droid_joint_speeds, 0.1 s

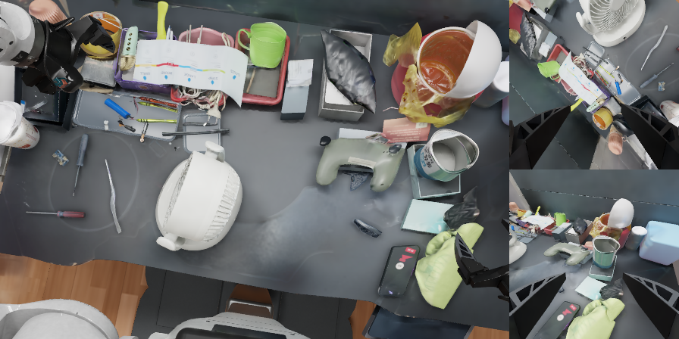R joints 4 49 -31 -122 50 7 34, 255 -397 212, 73 35 -58, 42 -91 -1, 89. L joints 143 15 -142 -98 -6 -26 -67, 437 340 298, 23 -21 -95, -66 68 -31, 90. Camera 159 9 1038, 18 3 -98, 15 -99 0

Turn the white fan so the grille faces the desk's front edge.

[0.00, 0.00, 0.00, 0.00, 0.00, 0.00, 0.00, 0.00, 0.23, 0.91, 0.08, 0.24, -0.09, -0.53, 0.11, 0.00]
